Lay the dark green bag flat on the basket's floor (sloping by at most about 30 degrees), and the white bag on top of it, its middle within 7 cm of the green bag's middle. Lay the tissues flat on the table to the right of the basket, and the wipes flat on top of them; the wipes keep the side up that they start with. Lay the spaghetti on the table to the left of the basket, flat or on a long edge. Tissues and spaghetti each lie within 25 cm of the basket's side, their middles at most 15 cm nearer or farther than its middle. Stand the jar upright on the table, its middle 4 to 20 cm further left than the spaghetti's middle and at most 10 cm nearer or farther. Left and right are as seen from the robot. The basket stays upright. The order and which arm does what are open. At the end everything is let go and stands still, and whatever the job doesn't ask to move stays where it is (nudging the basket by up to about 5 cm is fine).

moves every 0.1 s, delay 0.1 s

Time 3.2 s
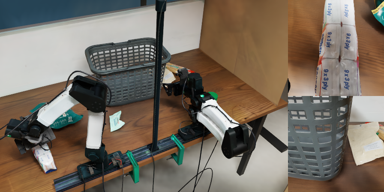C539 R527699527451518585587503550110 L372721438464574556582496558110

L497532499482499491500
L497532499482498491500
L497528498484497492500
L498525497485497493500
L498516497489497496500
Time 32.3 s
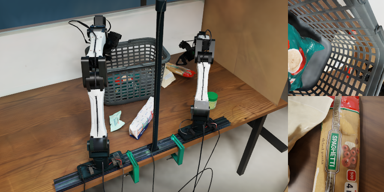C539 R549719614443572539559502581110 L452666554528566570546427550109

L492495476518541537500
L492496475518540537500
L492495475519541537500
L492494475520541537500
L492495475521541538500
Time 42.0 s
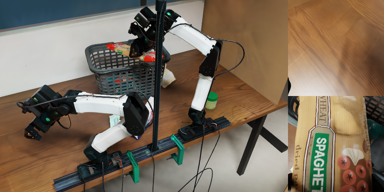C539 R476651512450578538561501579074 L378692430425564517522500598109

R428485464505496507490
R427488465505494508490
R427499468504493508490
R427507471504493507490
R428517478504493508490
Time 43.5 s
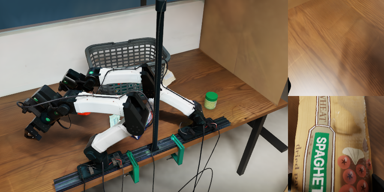C539 R397711486442577527543500590074 L378692430425564517522500598109

R521517544505542506490
R528511542506543507490
R532507539506542508490
R529504531507534508490
R522501525507527507490
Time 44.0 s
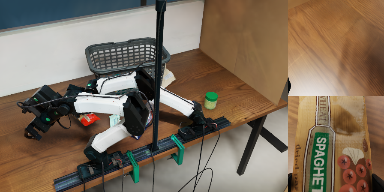C539 R407728496461579548576498565074 L378692430425564517522500598109

R512496520507518508490
R503494517508512508490
R502498515508508507490
R501499514508507505490
R503501514508506504490
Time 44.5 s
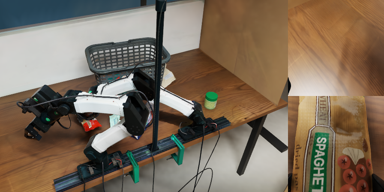C539 R411737498466577553585500553074 L378692430425564517522500598109

R502501513508505504490
R502497513507505503490
R505496511505504501490
R505496511505504501490
R505496511505504500490
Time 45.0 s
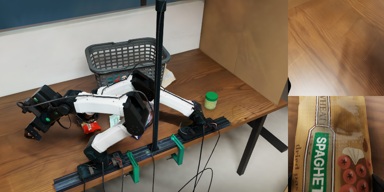C539 R410739499465575556585501552074 L378692430425564517522500598109

R506496511505504500490
R505496511504504500490
R505496510504504500490
R504496507504503500490
R504496507503502500490
R502496505
R502496505
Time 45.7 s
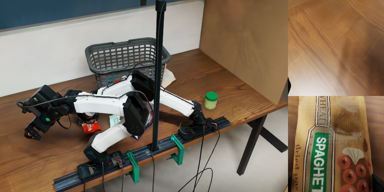C539 R410739500466573559587500550074 L378692430425564517522500598109

R502496504
R502496504
R502496504
R502496504
R501496503
R501497503
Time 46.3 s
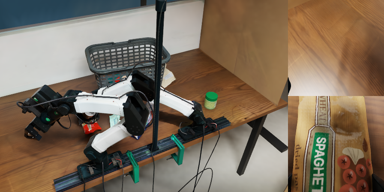C539 R411739500466573560587500550074 L378692430425564517522500598109

R500497502
R500497502
R500497502
R500497502
R500497502
R500497501
R499497499
R498497498
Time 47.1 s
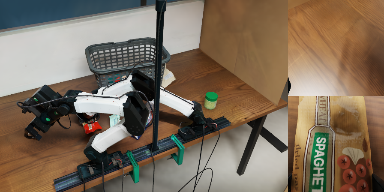C539 R411739501467573560587499549074 L378692430425564517522500598109

R498497498
R498497498
R498497498500500501538
R498497498500500501538
R498498497500500501529
R496502493
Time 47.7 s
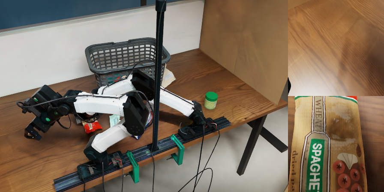C539 R412738503468571562588498548109 L378692430425564517522500598109

R496503490497498501500
R496503490497498501500
R496503491497498501500
R497493494497499501500
R497483495
R496471496
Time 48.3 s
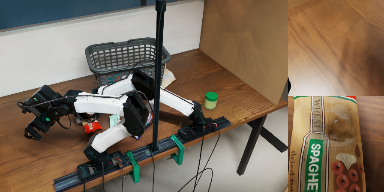C539 R413737503469573561587497548109 L378692430425564517522500598109

R493462497499500504500
R495465496498499504500
R497472495497497504500
R507483490494493501500
R516492485492490498500
